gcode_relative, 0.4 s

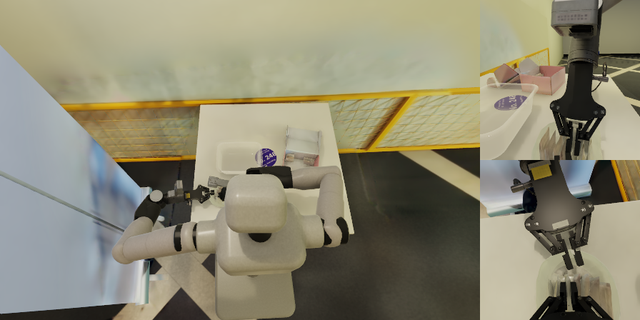R 277 156 58, 10 58 -81, 98 -18 0, 5. L 289 193 67, 15 -97 -17, -99 -15 -1, 7. Camera -163 47 1290, 46 0 -89, -4 -100 -2

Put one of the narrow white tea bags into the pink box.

T1 G91 G1 X0.0 Y-1.7 Z26.1 A0.0 B0.0 C0.0 S0.0
T2 G91 G1 X0.0 Y0.0 Z0.2 A0.0 B0.0 C0.0 S7.1
